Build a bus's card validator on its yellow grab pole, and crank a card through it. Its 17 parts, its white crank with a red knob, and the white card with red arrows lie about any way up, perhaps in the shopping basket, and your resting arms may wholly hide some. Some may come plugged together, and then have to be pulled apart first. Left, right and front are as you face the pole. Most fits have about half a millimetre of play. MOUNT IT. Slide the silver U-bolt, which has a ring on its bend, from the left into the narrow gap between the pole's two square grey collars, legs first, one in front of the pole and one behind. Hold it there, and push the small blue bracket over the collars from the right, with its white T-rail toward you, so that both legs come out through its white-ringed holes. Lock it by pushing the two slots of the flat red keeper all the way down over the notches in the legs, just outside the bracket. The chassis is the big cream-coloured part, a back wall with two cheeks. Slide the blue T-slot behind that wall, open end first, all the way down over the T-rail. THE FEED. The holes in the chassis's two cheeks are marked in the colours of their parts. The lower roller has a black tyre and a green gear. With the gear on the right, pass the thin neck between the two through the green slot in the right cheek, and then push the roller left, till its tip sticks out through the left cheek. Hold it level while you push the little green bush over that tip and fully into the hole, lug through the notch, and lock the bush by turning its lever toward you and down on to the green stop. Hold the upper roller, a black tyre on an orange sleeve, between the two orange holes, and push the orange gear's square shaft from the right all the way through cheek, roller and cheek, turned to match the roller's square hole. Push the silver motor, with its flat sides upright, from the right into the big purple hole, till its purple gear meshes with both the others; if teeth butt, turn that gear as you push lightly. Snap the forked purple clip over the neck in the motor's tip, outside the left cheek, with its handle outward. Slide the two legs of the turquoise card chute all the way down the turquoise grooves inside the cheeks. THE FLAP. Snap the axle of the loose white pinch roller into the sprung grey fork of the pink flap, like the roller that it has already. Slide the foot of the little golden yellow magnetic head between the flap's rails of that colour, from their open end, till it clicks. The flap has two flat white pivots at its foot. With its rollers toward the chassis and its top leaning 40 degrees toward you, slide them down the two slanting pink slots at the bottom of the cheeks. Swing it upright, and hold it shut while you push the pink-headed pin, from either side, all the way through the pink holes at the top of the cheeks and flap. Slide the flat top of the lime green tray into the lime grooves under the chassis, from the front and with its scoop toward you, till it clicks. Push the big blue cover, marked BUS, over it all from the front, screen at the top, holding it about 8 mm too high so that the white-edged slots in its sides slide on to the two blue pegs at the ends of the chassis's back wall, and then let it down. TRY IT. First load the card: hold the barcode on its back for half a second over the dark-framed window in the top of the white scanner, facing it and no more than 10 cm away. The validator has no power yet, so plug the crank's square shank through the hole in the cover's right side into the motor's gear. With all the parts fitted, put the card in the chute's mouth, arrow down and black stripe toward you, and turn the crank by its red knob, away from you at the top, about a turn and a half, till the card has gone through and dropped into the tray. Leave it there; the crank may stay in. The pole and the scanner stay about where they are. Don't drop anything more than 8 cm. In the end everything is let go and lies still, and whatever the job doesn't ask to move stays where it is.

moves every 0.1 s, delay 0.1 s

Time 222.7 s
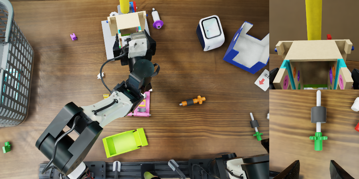C573 R616709266493594534599501516039 L496668351481505598598503519089

R501505502501499491500
R501505502501500492500
R501504503501500491500
R501503503501500492500
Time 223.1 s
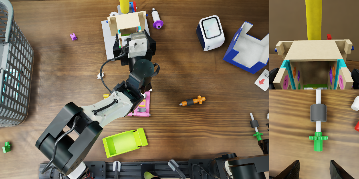C573 R615712266500594535598494516039 L496668351481505598598503519089

R502500503501500494500
R502498503501500496500
R504496504501500496500
R504496504501500496500
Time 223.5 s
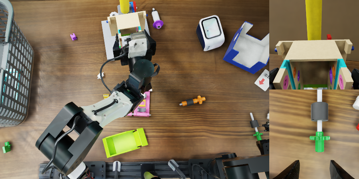C573 R614713265502594535598492516039 L496668351481505598598503519089

R504496504501500496500
R504496504500500497500
R502497503
R502498502
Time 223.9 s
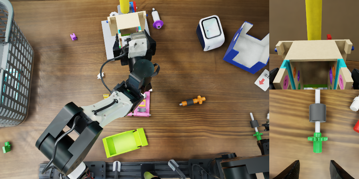C573 R615712266504594535598490517039 L496668351481505598598503519089

R502498501
R502498501
R502499500
hold
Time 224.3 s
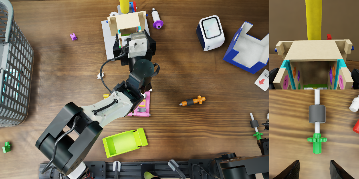C573 R615712266504594535598489516039 L496668351481505598598503519089

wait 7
R502506502
R504514504
R501521505500499503500
R493525503499500506500
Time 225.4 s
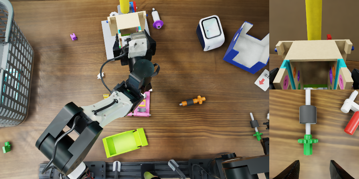C573 R619714268509593536597484517039 L496668351481505598598503519089

R489522501499500507500
R489519502499501505500
R490517502499501504500
R488517502499501505500
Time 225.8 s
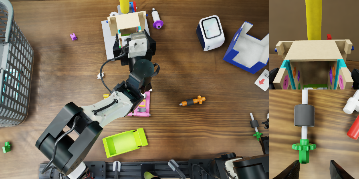C573 R620718269507593536597485518039 L496668351481505598598503519089

R488514500499501505500
R488513500499501505500
R489514500499501505500
R489516500499501505500
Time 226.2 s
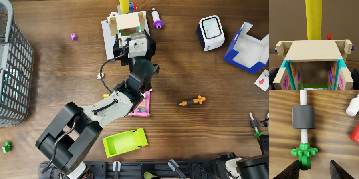C573 R620721270507593536597486518039 L496668351481505598598503519089

R488515500499501505500
R488512499499501505500
R488509498499501504500
R489508498499501504500
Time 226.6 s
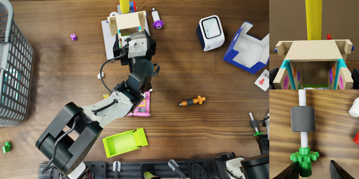C573 R620723271506593536598487517039 L496668351481505598598503519089

R489508498499500504500
R489507498499500504500
R491506498499500503500
R495504499
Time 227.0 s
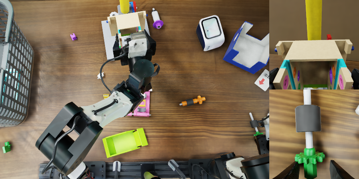C573 R617724270504594535598489517039 L496668351481505598598503519089

R497502500
hold
hold
hold
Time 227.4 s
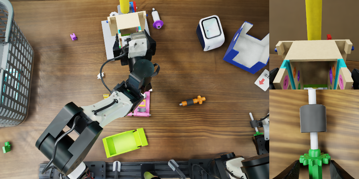C573 R617724270503594535598490517039 L496668351481505598598503519089

hold
R500500500500500500460
R500500500500500500460
R500500500500500500485
R500500500500500500487
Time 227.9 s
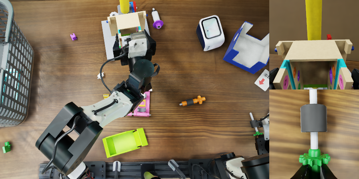C573 R617724270503594535598490517013 L496668351481505598598503519089

R500500500500500500487
R500500500500500500487
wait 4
R501493500 L501497486499501500500
R501486499 L501494471499503499500
R503485500 L502493472499503499500
R511479509502497494490 L496482478503503495500
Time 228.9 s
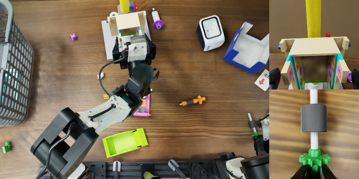C573 R614724269499594533598495517013 L496665345485505599599502515089

R514475518502493491490 L490476483505503493500
R513472523502490491490 L487470481506505491500
R512477517502493493490 L492476487505504493500
R510480519502493492490 L493476491506505493500
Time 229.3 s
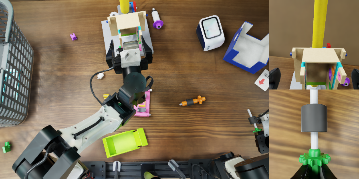C573 R615719274501594534596490526013 L492655339487498599599492513089

R508482524503490491490 L493477493506506494500
R507480530503488490490 L489470492508506492500
R509482523503492492490 L491474496507505493500
R508482524504492492490 L491475496507505494500
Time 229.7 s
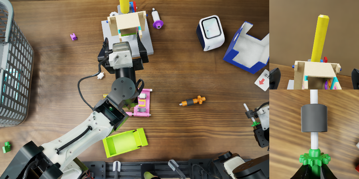C573 R612717281500594534592486538013 L488644335490490599598482508089

R506482527504490491490 L490476495508505494500
R504481533505488490490 L487469493510505493500
R507483526504491492490 L491476495507505495500
R504483526505492492490 L491477494507505496500
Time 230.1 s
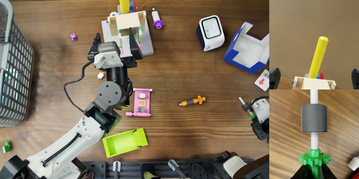C573 R610715288500593536585481549013 L483634333492481598596473503089

R501483529505490492490 L490476493508505496500
R497482534505488492490 L487471491510505495500
R501483526505492493490 L492478494508504497500
R500483527506492493490 L492479492508504498500
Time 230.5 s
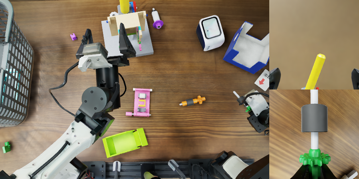C573 R607713295501592539577475558013 L478623329493470595594466497089

R496484529506491493490 L491478491509505498500
R491482535506488493490 L486471487511505497500
R496483527505492494490 L491478491508504498500
R495484527506492494490 L493479490508504499500
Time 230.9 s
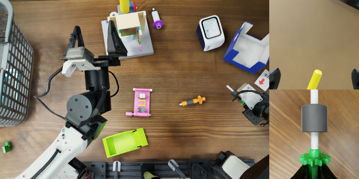C573 R602712302500591542568469567013 L473613324493460591592462491089

R491485529506491494490 L493478489509504500500
R485483533507488494490 L488471484512504499500
R491485527506492495490 L492478488509504500500
R489484527506492495490 L494480487509504501506
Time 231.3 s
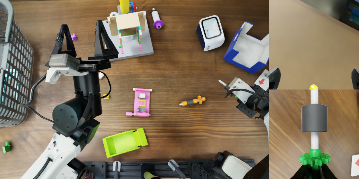C573 R596710309498589546558464573013 L468604318493450586591461485089

R485483528507491495490 L495478485510505502506
R479482533508488495490 L492473479512505502500
R487483526507492496490 L496480484509504502500
R484483526507492497490 L499481483510505504500
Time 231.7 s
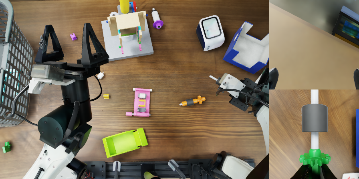C573 R588709315495587549547459578013 L463596311494439579590462478094

R479482528508491496490 L500481481510506506500
R472480532509488496490 L499477474512507507500
R469480530509488497490 L506481474511509510500
R468480528509488497490 L514489480508510513500
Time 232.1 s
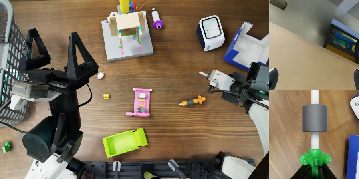C573 R578707322490584553535453581013 L460587300499428570590468469094

R466479528509488497490 L520495484506510515500
R479481522507492498490 L519501494502508513500
R478481521507493499490 L522508500499509513500
R473480522508492499490 L525513504497509515500
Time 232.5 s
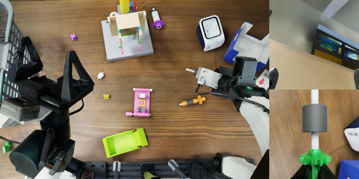C573 R568705326485582555524449583013 L463584294512424564590480460094

R463478524510489499490 L528515504496511516500
R475480520508493499490 L523513504497508512500
R475481518508493499490 L524516506496509512500
R471480518508492500490 L526521510493509513500
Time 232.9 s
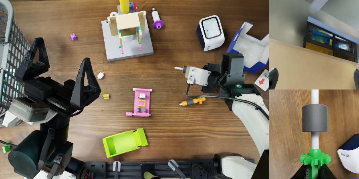C573 R557702329479579557513444582013 L469586293525428565588489454094

R462478520509490500490 L530526511492511514500
R473480517508493500490 L523520508494508510500
R473480516508494501490 L523521509494509510500
R469479515508493501490 L524525511492509511500
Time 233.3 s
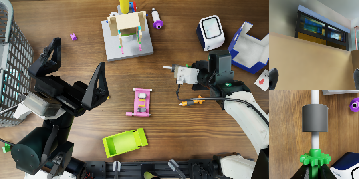C573 R546700331472576559504440580013 L475591295537435566585495447094

R460477516508490501490 L528531513490510512500
R471479515507493501490 L523526511492508510500
R471479515508494502490 L523526511491508510500
R467478515508493502490 L525531511490509510500
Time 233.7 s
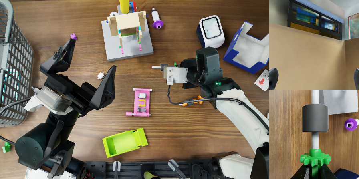C573 R535698332466573559496437577013 L480598297547444568581498442094

R458477515508491502490 L528534511489511511500
R470479514507494502490 L523527509492508509500
R471479515507494502490 L524530509490509509500
R467479517507493503490 L525534509489510510500
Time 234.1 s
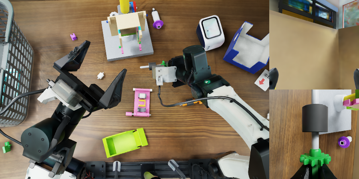C573 R524696333459571558490434574013 L485605299557454569577498436094

R460477519508492503490 L526537509488510511500
R465479523507493503490 L529543508486512512500
R472481527507495503490 L530546506486513512500
R481483526506496502490 L526539504489511510500
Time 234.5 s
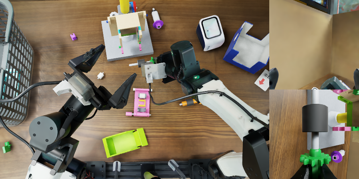C573 R513693338454568557486431571013 L492615301567470568570496429094

R487485526505497502490 L525541502488512511500
R490484529504498502490 L525544500486512511500
R493485526504498502490 L522538499488511510500
R497486519504499501490 L522539496488511510500
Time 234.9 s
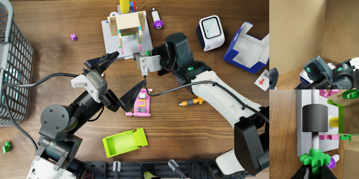C573 R510693344453567558485430569013 L498626301576485564563491423094

R499487512503499501490 L523542494487512510500
R500486511503499501490 L520536495489511509500
R500487510503499501490 L519540493488511509500
R500487510503499501490 L519543490486512510500
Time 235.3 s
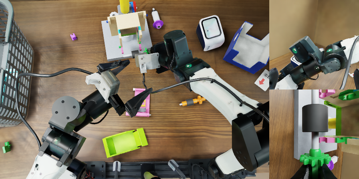C573 R509693345453567557485430569013 L503637300582500557557485419094

R500488510503499501490 L516538491488511508500
R501490508503499501490 L515538489488512508500
R502494505 L514542485486512509500
R501498502 L513538487488511508500
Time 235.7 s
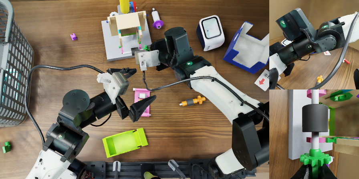C573 R509690347452565558485428568013 L507649297586515548550477417094

R500498502 L511537485487511507500
L509540483485512508500
L508536485487510507500
L503537486486509507500
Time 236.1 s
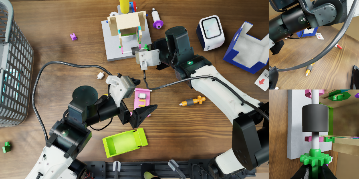C573 R509690347451565559484428567013 L509659293588527538546467417094

L498540485484509507500
L497535488486507506500
L487525502491501503500
L477517514496495502500
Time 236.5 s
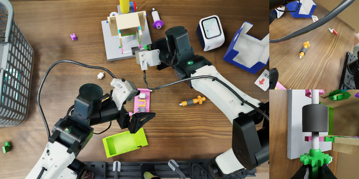C573 R509690347451565559484428567013 L507668290588537530544459420094

L473517517497492502500
L473510519501491501500
L472502522506489500500
L476498521507490500500
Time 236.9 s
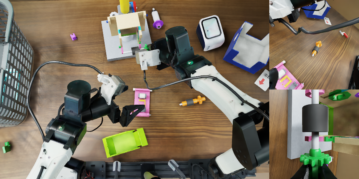C573 R509690347451565559484428567013 L497671298583537543556459427094

L474494521509490501500
L471494523510488502500
L476495519509490502500
L474494519509489503500
